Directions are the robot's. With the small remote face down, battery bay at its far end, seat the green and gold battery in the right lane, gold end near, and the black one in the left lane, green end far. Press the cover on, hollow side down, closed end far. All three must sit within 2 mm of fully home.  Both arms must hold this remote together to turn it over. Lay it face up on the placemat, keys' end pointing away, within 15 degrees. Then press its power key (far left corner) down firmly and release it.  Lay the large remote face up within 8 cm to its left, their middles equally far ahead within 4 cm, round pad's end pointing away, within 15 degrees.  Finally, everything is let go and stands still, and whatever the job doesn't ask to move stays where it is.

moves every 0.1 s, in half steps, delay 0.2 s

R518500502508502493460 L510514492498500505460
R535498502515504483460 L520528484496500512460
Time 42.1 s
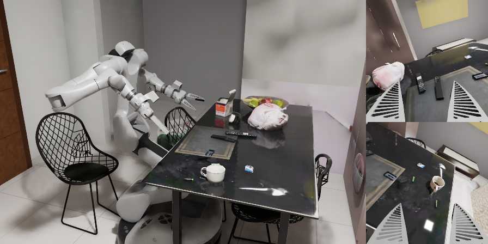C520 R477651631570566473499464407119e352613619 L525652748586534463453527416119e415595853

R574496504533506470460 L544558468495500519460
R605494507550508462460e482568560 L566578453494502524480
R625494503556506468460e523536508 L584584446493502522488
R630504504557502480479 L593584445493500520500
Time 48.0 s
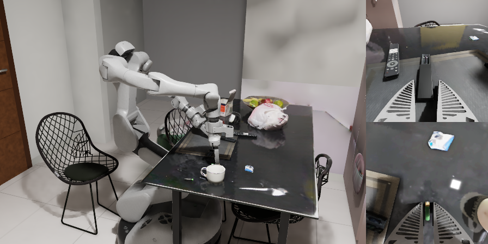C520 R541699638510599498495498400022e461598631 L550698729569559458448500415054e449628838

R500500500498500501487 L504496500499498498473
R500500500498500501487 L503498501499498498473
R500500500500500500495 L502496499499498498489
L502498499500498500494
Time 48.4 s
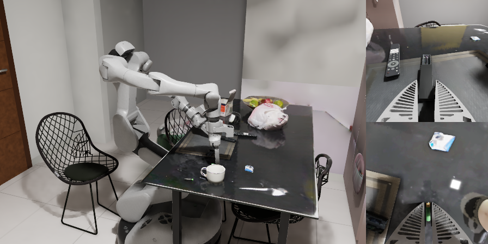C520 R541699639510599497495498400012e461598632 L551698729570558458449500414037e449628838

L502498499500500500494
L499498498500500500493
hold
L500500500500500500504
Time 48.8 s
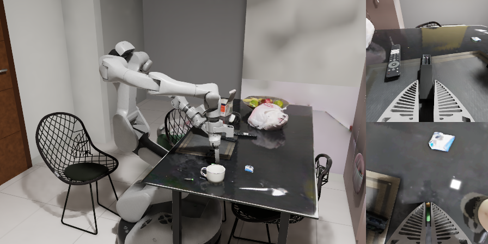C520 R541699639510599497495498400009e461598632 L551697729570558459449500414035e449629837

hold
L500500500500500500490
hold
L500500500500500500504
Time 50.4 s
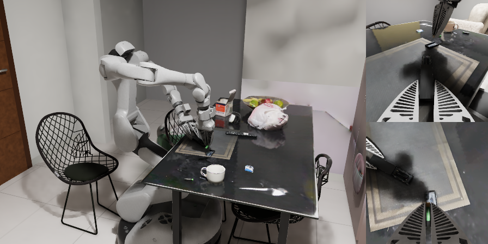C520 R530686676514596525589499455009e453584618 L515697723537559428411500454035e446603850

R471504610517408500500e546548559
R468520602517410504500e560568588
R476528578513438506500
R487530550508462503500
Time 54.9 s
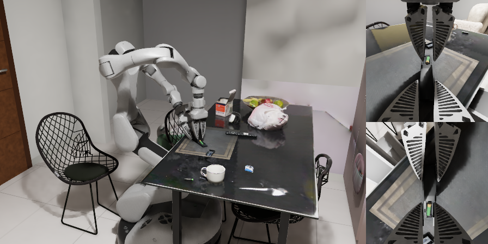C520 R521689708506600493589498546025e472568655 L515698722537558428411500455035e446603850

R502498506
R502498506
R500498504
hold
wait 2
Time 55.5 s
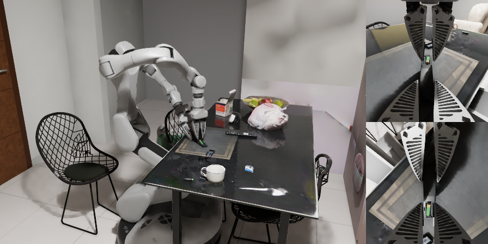C520 R521689708506600493589498546025e472568655 L515698722537558428411500455035e446603850

hold
R501506502495500498475
R501510504490500497475
R501514504488498496492
R499518503487498494500
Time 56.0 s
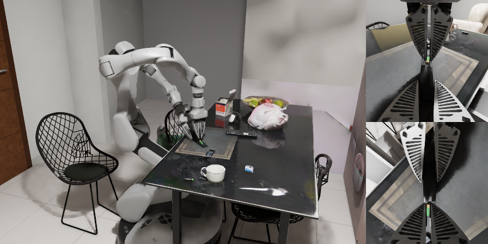C520 R521689708507599492589498546008e473568656 L515698722537558428411500455035e446603850

R497522497490500495500
R499520496492500497500e504530511
R501516491e504528499
R493514494
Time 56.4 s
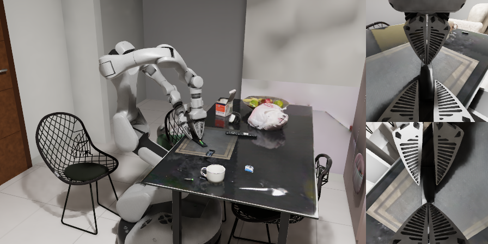C520 R521691710511598485588497547000e474569663 L515698722537558428411500455035e446603850

R496510491
R498508488
R498510488
R497512486e499518485
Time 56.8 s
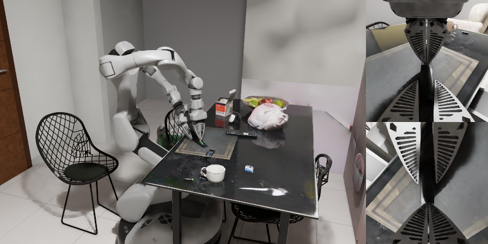C520 R522692709512598483588497547000e474572662 L515698722537558428411500455035e446603850

R498512484e500520483
R494512485
R498508488
R499508487
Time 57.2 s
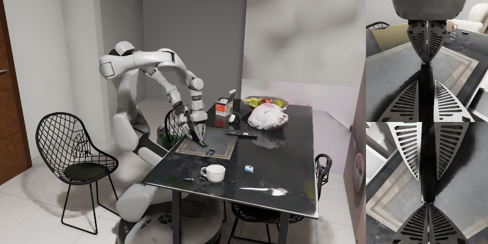C520 R523693706512598483588497547000e474574660 L515698722537558428411500455035e446603850

R498512490
R496514491
R495512493
R498510494
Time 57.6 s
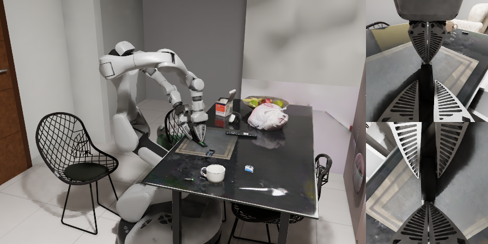C520 R524694705512598484588497547000e474575659 L515698722537558428411500455035e446603850

R498498494
R496486495
R492466469501494502500e492474462
R488452447501488504500e483456434
R484458403503480503522
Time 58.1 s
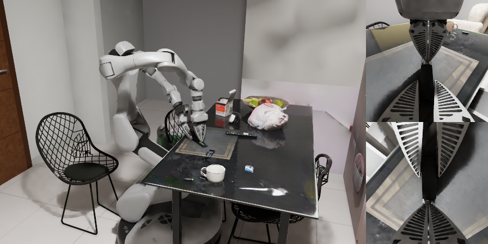C520 R523693704512598484588497548000e473573656 L515698722537558428411500455035e446603850

R481468372505472502522
R477478357506468504517
R478482359507468506500
R474488360507468506500
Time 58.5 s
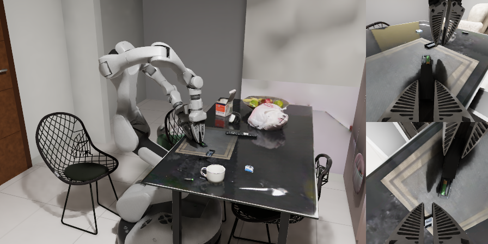C520 R520686685512599488579498562019e465564638 L515698722537558428411500455035e446603850

R474492360507468506500
R473496363507468506500e415514417
R476498359505470507500e422526429
R466508355505470509500
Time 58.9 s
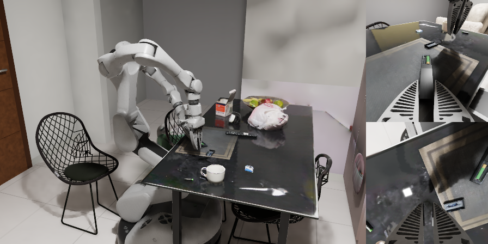C520 R515684657510599495561498579021e449559618 L515698722537558428411500455035e446603850

R464516357505470509500
R463518358504470509500
R461522359502468512500
R458532364502468512500e498562490
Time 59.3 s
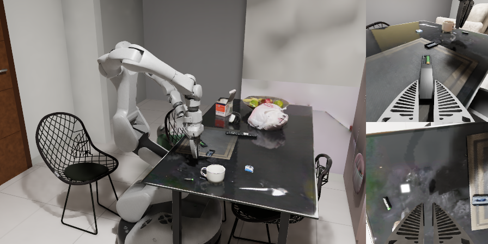C520 R512684629508600500541497591021e437564608 L515698722537558428411500455035e446603850

R463536375502470512500e509568496
R457546416502482512500
R466544455502492510500
R485526482501496504500
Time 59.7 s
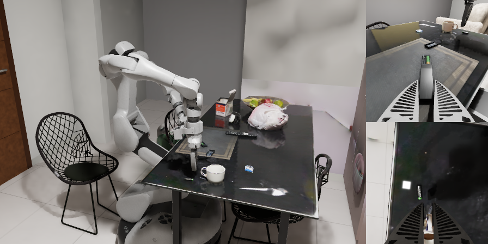C520 R508688603503600502519498598021e437573607 L515698722537558428411500455035e446603850

R491512493
R493506498
R493506498
R493506498
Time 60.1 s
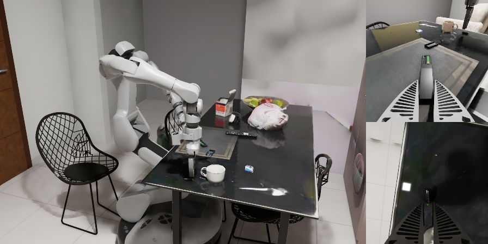C520 R505692599501600503517497599021e438577607 L515698722537558428411500455035e446603850

R495506498
R497504497
R497502497
hold
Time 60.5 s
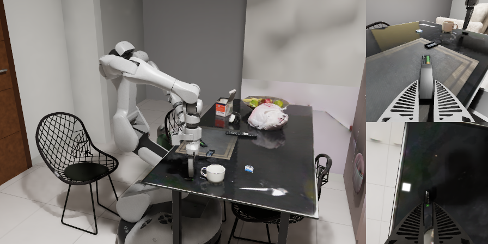C520 R505692599501600503517497599021e438577607 L515698722537558428411500455035e446603850

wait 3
R500506500498498501500
R500512500498496501500
R503518501500494500500
R504520505
R504518505
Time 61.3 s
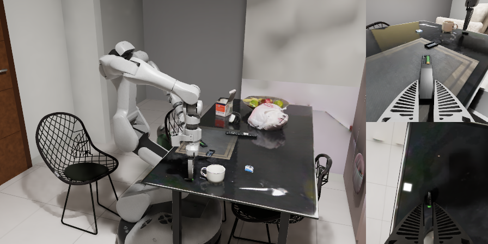C520 R504694598500600501515499599021e438577607 L515698722537558428411500455035e446603850

R503518503502498499500e511494506
R503510503e511490506
R510496498
R508494499
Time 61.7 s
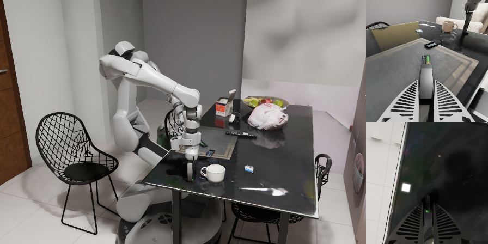C520 R504698599499600503513498599021e439578608 L515698722537558428411500455035e446603850

R504498499
R504498499
hold
hold
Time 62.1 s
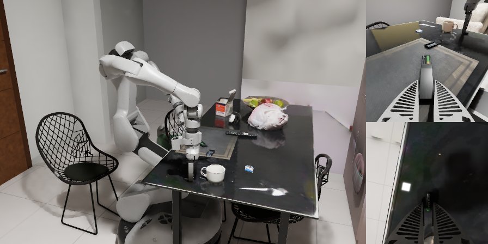C520 R505698599500600502513498599021e439578608 L515698722537558428411500455035e446603850

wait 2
R500506500
R500512500500504500500
R498512501
R495510498
R495506498499500503488
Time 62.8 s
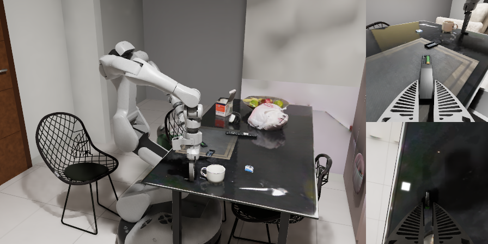C520 R506698599501600503514497599021e440578608 L515698722537558428411500455035e446603850

R495504498499500503488
R494504500499498503495
R493506503
R494504502
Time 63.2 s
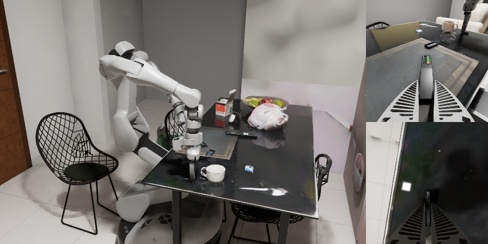C520 R506699599500600502514498599009e440578608 L515698722537558428411500455035e446603850

R494504502
R494504500
R496504500
R496504500
R496502500
R496502500
hold
R498486505
R499472509500502500500
R517456545500512494500
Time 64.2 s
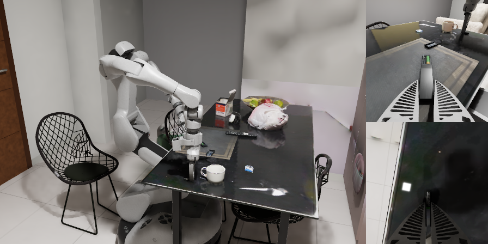C520 R505699599499600502514498599010e440578608 L515698722537558428411500455035e446603850

R529448577498522490500
R536450600497528486500
R539456607494530485500
R541464613494530485500
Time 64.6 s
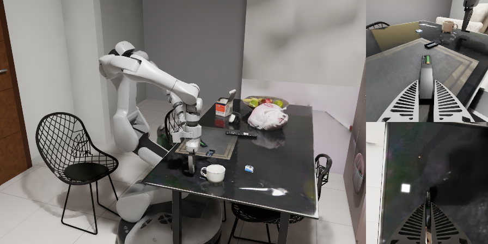C520 R507693612502600502525498597010e438573607 L515698722537558428411500455035e446603850

R541470617493532488500
R540474620493532488500
R544476625492530486500e542504525
R541480624492530486500e557512536
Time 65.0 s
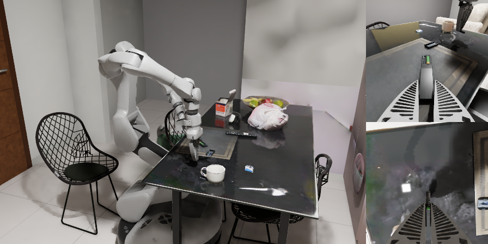C520 R512688635510599497546498589010e438568608 L515698722537558428411500455035e446603850

R526494625495532491500
R527496627493532492500
R530498628490532491500
R526504629488532492500
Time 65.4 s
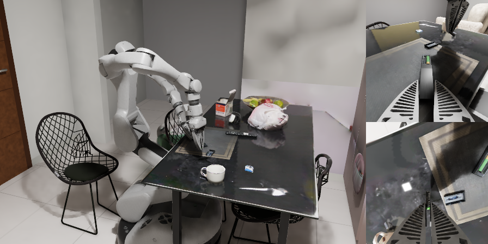C520 R520684660517598489565498576010e450569617 L515698722537558428411500455035e446603850

R528506629488534492500
R526512623491532493500e573522652
R524518617491530493500e555522659
R525518581491520493500
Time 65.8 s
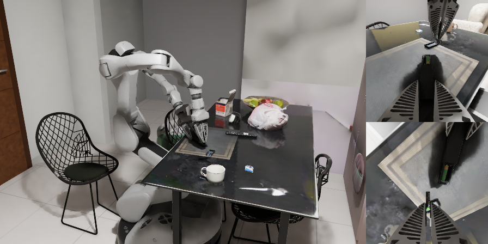C520 R526685684518596478581499558010e467574639 L515698722537558428411500455035e446603850

R509522550495512498500
R500514522
R498504507e501496513
Re500490504
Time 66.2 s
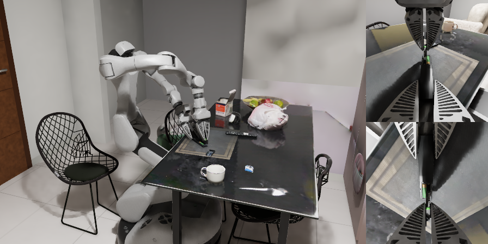C520 R529688698518594471588498548010e474578660 L515698722537558428411500455035e446603850

R508494499
R506494500
R506494498
R504496499
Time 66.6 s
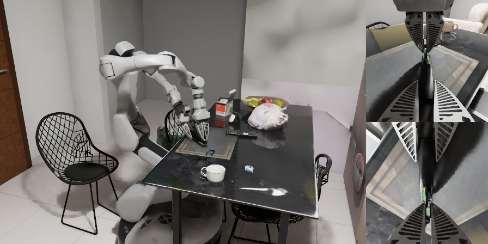C520 R528689699517594471588499547010e474578661 L515698722537558428411500455035e446603850

hold
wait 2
R502512499
R502526499
R497528503
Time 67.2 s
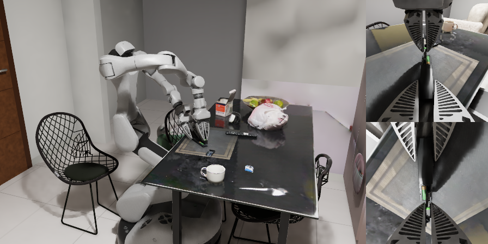C520 R529689699517594471588498547010e474578662 L515698722537558428411500455035e446603850

R497522503
R495514504
R494508507e502492510
R496504506e501490508
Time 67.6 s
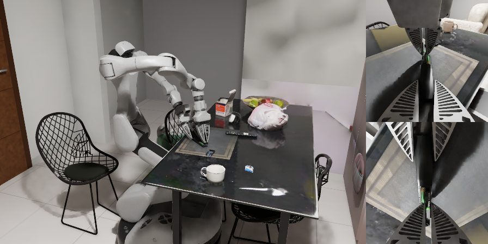C520 R529692699517594471588498547010e474580662 L515698722537558428411500455035e446603850

R501498504
R501500502500498500505
R500500500500498500505
hold
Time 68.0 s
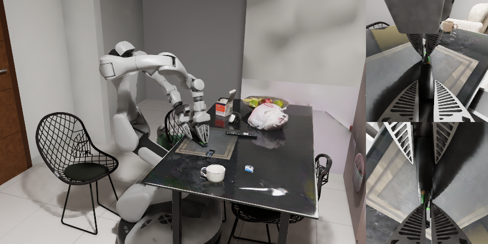C520 R529693700517594471588499547010e474580663 L515698722537558428411500455035e446603850

hold
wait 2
R500492500
R500482500
R499476503
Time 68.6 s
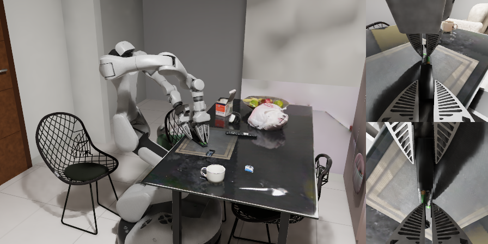C520 R529693699517594471588499547013e474579663 L515698722537558428411500455035e446603850

R498474505
R497482503510502505513
R497490503519502510513
R503496497532502518508e487488426
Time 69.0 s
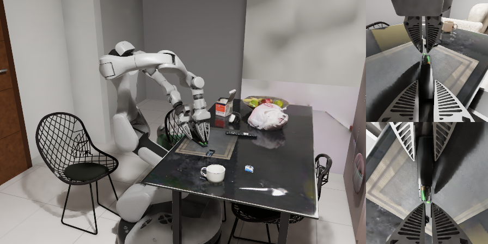C520 R529689699517594471588498548016e474577661 L515698722537558428411500455035e446603850

R505498496545500523500e478500410
R513492484549502522500
R509498484550504524500
R502502493538502522500
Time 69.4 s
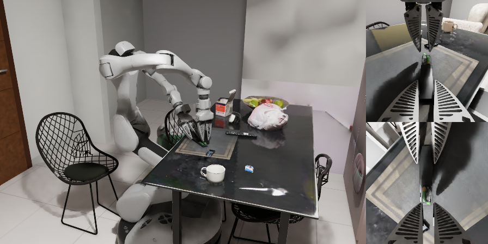C520 R530688699505600495588498548025e471576649 L515698722537558428411500455035e446603850

R499504496527502515500
R495504504514502508500e496514495
R497502503506502504500e500500500
hold
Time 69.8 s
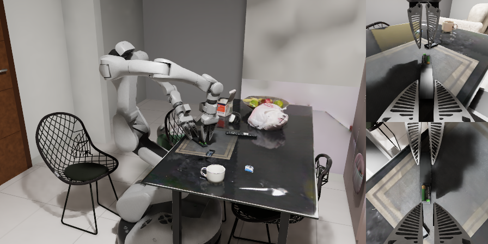C520 R531688696494598517588497547025e468584639 L515698722537558428411500455035e446603850

R503498501
hold
hold
R500508500500500500475
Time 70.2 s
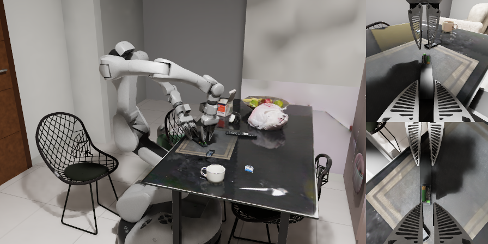C520 R530688697492598520589498546025e468584639 L515698722537558428411500455035e446603850

R502518499499500498475
R502524499499500498492
R498526501
R497520503
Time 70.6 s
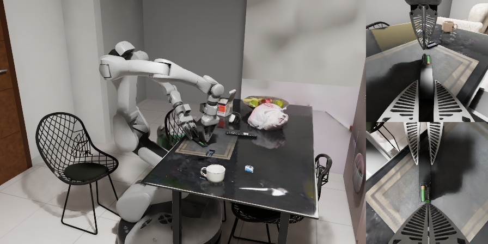C520 R531689697493598520589497546000e468584639 L515698722537558428411500455035e446603850

R494512507e506490510
R494510507e505484509
R499502509
R495504510
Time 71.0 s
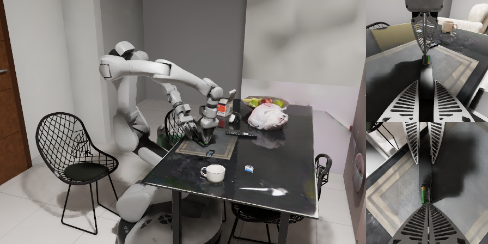C520 R530693697493598519589498546000e468585640 L515697722537558427411500455035e446603850

R494506511
R491506514
R491506514
R491504514
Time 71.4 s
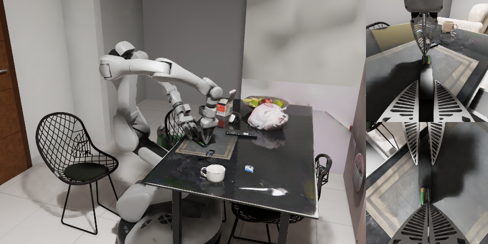C520 R530694698493598519589497546000e469583641 L515697722537558428411500455035e446603850

R492504514e504488511
R495506508e504490511
R500506504
R500506504
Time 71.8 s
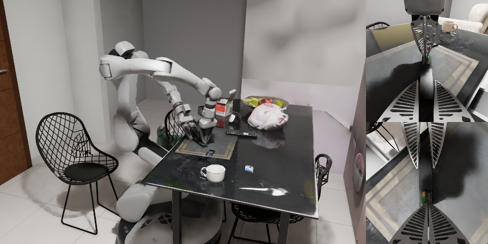C520 R528695700493598519589498546000e469582641 L515697722537558428411500455035e446603850

R500504504
R500492504501498502530
R497480503501498502530
R497462503500500500521
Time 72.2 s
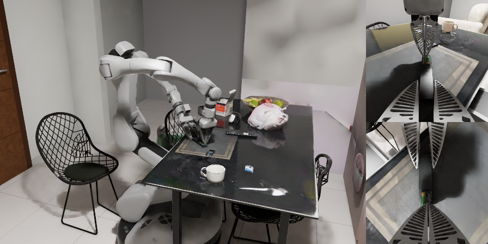C520 R528695700493598519589497546004e469581642 L515698722537558428411500455035e446603850

R500448504
R503464503
R503486503
R498496505
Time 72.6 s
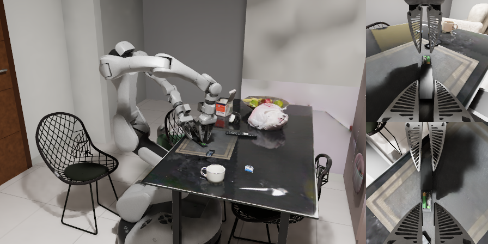C520 R528688700493598519589498546028e469578641 L515698722537558428411500455035e446603850

R498496505
R500496504
R500496504
R500498504
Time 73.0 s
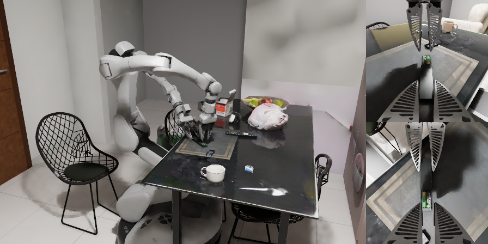C520 R528688700493598518589498546028e469577641 L515698722537558428411500455035e446603850

hold
hold
hold
R499484496503510503532 L500500500500500500521
R497468493506522504532 L500500500500500500521
